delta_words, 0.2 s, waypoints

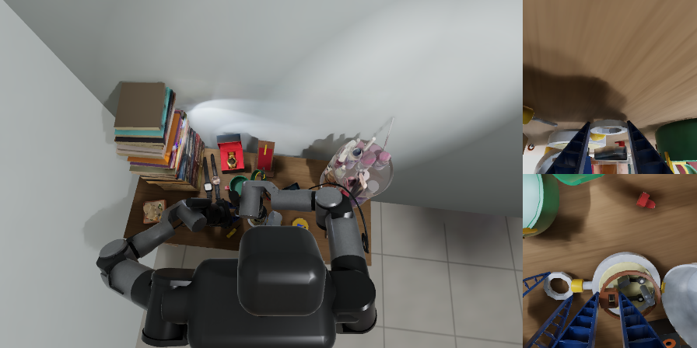R -25 1194 213, 1 100 0, 96 -1 -29, 21. L -93 1222 231, 54 83 17, -31 1 95, 39. Camera 1239, 1 95 32, 100 -1 0

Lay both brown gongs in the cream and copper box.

R up 2 away 1 tipaway 0 close 13 L right 0 tipaway 0 close 12
